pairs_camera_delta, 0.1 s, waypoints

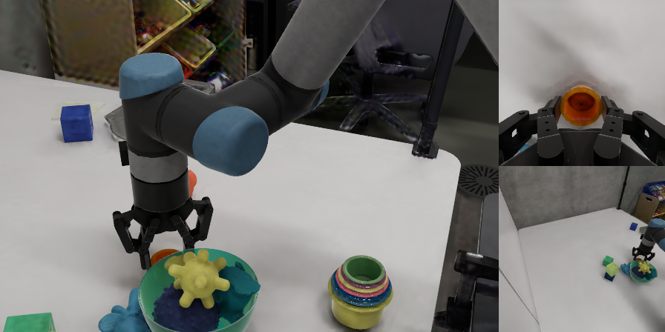R -118 131 918, 0 83 55, 97 -14 22, 47. Camera 656, 0 -83 -55

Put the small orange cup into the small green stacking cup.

position x=+1 y=-27 z=-17 rotation rx=+0.0 ry=+0.2 rz=+0.0 grip=-40
